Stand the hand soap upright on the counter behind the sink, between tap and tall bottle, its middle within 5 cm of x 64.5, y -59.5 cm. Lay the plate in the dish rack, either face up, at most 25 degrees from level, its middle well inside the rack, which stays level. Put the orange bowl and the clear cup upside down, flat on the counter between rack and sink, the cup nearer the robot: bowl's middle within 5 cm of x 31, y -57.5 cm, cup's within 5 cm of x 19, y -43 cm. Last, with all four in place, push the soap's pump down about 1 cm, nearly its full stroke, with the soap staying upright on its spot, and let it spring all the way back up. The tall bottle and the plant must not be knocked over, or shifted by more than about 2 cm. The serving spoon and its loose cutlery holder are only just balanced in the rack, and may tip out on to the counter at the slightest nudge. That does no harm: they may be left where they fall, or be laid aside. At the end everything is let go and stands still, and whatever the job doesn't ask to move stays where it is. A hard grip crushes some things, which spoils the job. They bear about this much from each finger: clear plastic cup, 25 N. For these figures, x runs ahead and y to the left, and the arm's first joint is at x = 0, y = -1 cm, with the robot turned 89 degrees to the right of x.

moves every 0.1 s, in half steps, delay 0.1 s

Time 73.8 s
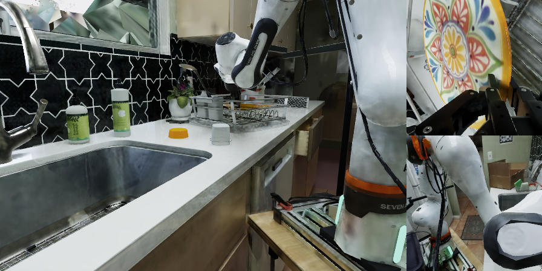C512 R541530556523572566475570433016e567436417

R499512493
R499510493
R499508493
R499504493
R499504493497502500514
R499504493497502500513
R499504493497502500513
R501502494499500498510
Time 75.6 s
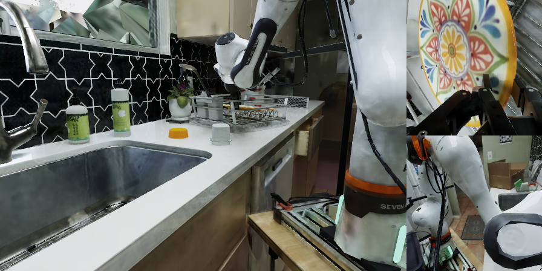C512 R540530555523573565475569432029e567435417

R494458474
R489424465
R481394456
R461378447499500508471
R447374440499498511471
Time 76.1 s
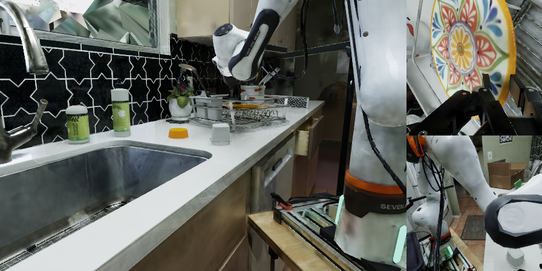C512 R539520552525572565475570433027e571433413

R420406432497498518475
R395440426494500524485
R365478420492500530495
R346502418491502536500
R336514418492502538500
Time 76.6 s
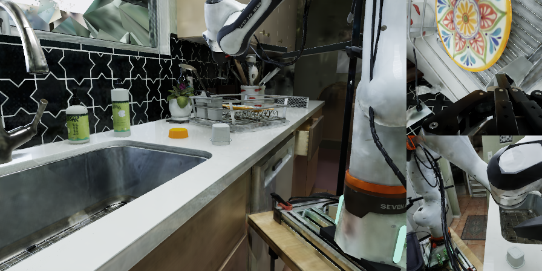C512 R522503540515574565469566432000e580428405

R333516421492504540500
R332514424492504540500
R331510428493504542500
R330508431493504542500
R327508430493504542500
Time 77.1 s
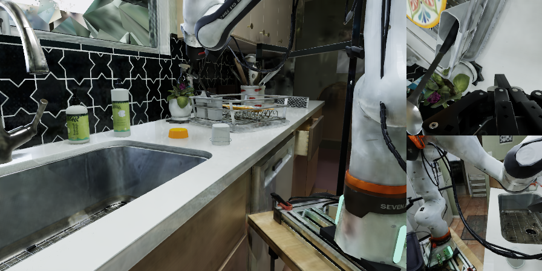C512 R492503524497578562456555429000e577428402

R326506432492504543500
R325504430492504543500
R326500429492504543500
R325498427491504542500
R326498426491504542500
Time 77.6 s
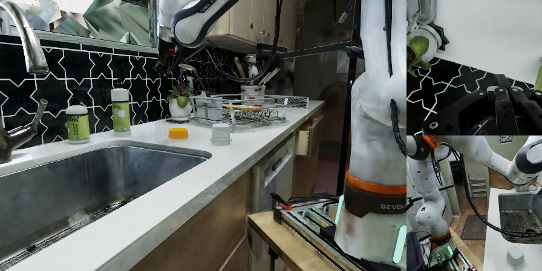C512 R460500506476578558444538427000e570430401

R324498426491504542500
R324498426491504542500
R322500427491504542500
R322498427488504541500
R319498427488504541500
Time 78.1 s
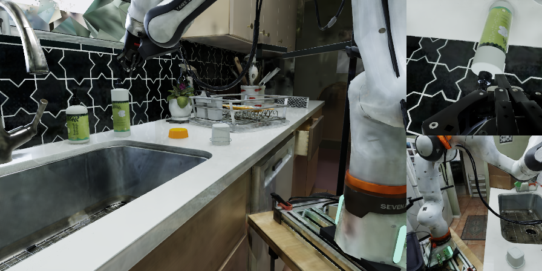C512 R434497490460573555438522425000e561433400

R327502436488504539500
R332508445489502537500
R352520469492502530500
R369530489492502525500
R395538515494504518500
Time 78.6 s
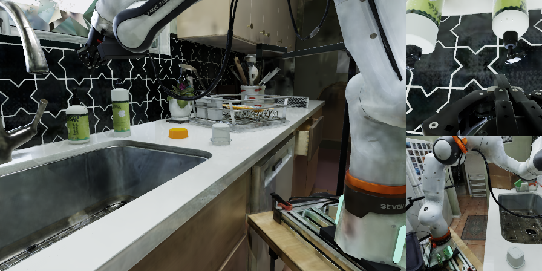C512 R408495477446567551435506424000e549439399

R414542528496504514500
R435538531496502511500
R446534529496502508500
R460526520496500508500
R468520511498500507500
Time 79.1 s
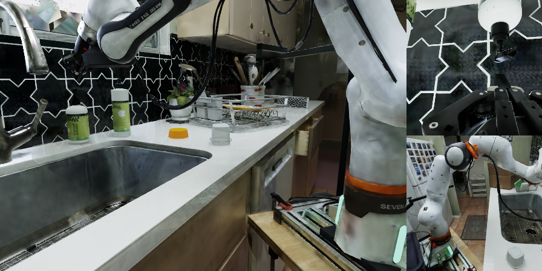C512 R398499481444565551434502425000e540446402

R474516506497500505500
R477516504497500505500
R480516504497500505500
R480518504497500505500
R483518504
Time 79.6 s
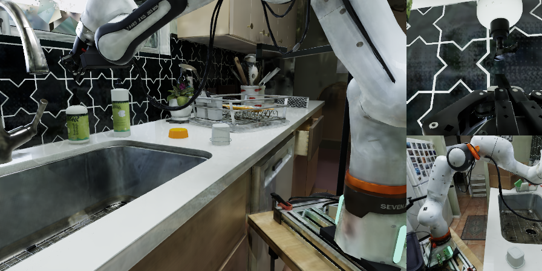C512 R396499481444565551434502425000e539448402

R485512504
R491506502
hold
R502496499
R503494497
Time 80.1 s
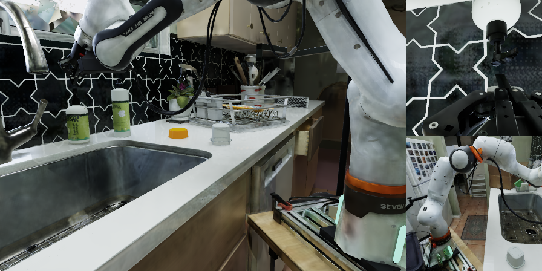C512 R394502482443564551434500425000e537450403

R504496499
R504498499
R506500498
R506500498
R506500498
R506500498
R506500498
R506500498
R506500498
R506500498
R505502496
R503502497
R503502497
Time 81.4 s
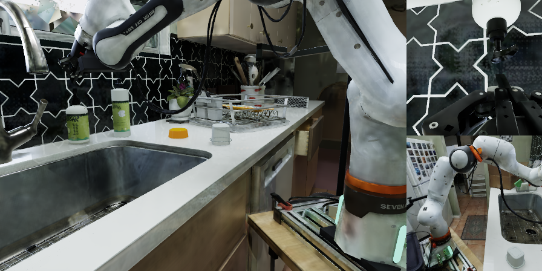C512 R394501482442564551434500425000e537450403

hold
hold
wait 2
R498506501
R498512501
R500524500
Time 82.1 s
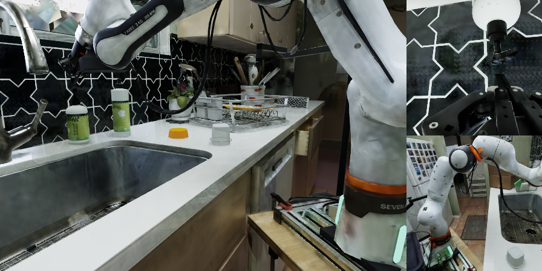C512 R395502481443565550434500425000e537449403

R498534501
R497540500
R497542500
R496542501
R498550504
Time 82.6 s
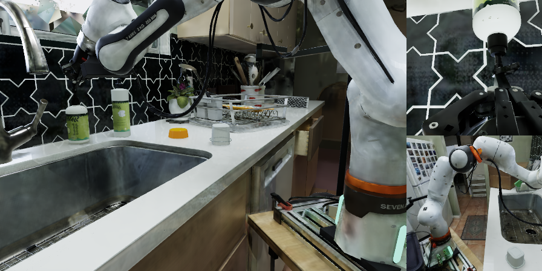C512 R396505481442565549435499424000e537449403

R500560503
R501568504
R501566504
R501562504
R501556504
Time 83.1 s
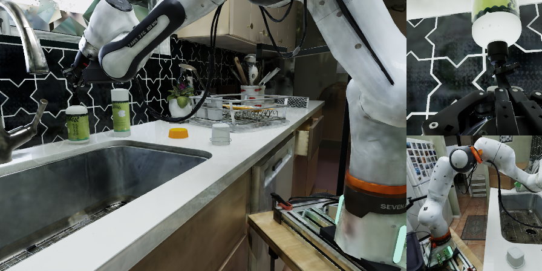C512 R396508480441564549435498424000e537450403

R501556504
R501556504499504496500
R501556504499504496500
R501556504499504496500
R501556504499504496500
R501556504499504496500
R501556504501504494500
R501552504501504494500
R499548506501504494500
R499538506501504494500
R498528507501504494500
R498514507501504494500
R496500508501504494500
R496486508501504494500
R496476508501504494500
